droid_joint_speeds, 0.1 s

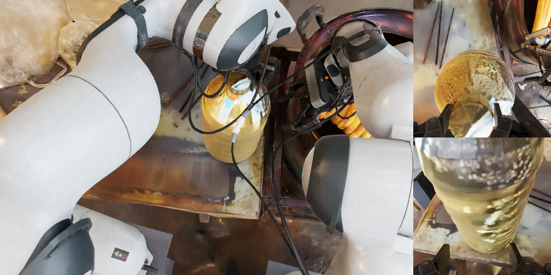R joints 43 17 -45 -129 55 107 -143, 449 -92 192, -24 67 -71, 95 30 -4, 82. L joints -5 -17 -20 -129 -7 114 -17, 417 35 365, 1 -2 -100, -8 -100 2, 60. Camera -4 3 1106, 34 9 -94, 25 -97 0

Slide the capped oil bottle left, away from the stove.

[-0.28, 0.17, 0.31, 0.11, 0.08, -0.17, -0.19, 0.08, -0.06, -0.01, 0.08, -0.02, -0.02, 0.03, 0.56, 0.78]
